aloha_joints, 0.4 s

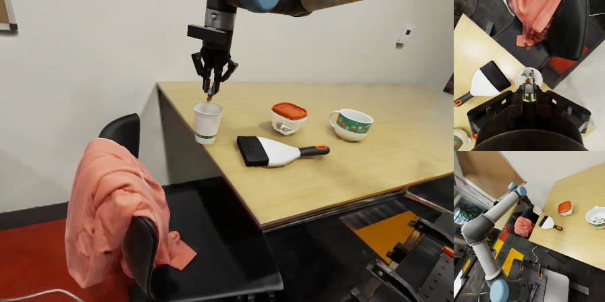R joints -186 -48 65 -108 -90 -123, 770 58 173, 0 0 -100, 89 46 0, 17. Camera 191 536 421, 60 -61 -51, -63 -76 16
[-3.241, -0.831, 1.140, -1.880, -1.570, -2.146, 0.20]

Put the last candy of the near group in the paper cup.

[-3.242, -0.810, 1.169, -1.929, -1.570, -2.147, 0.00]
